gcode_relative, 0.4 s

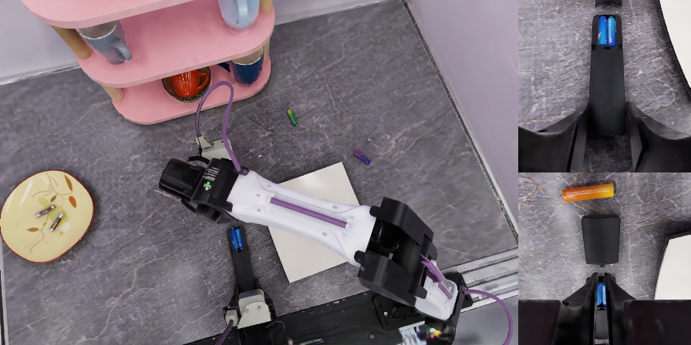R 282 37 43, 23 -4 -97, -4 -100 3, 6. L 123 43 20, 93 -4 -37, -4 -100 1, 38. Camera 155 13 746, 27 -8 -96, -26 -97 1

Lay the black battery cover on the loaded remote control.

T1 G91 G1 X12.3 Y-0.7 Z-1.8 A1.1 B4.8 C-0.3 S54.1
T2 G91 G1 X0.0 Y0.0 Z0.0 A0.0 B0.0 C0.0 S0.0
